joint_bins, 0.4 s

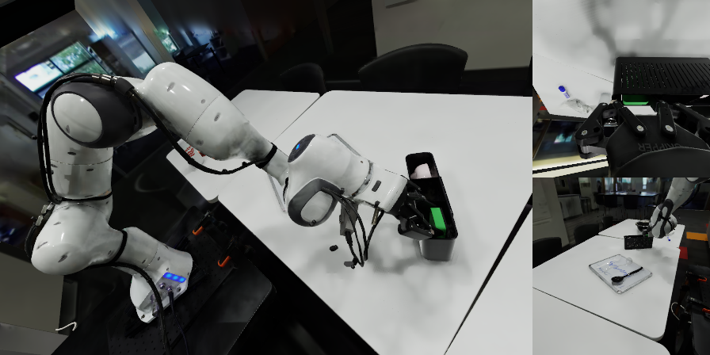R joints -22 49 -26 -109 -5 192 32, 529 -545 109, 31 -55 -77, 87 49 0, 62. Camera 217 -627 620, 29 72 -63, 65 -63 -42

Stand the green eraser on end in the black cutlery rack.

134 113 124 116 127 125 126 179
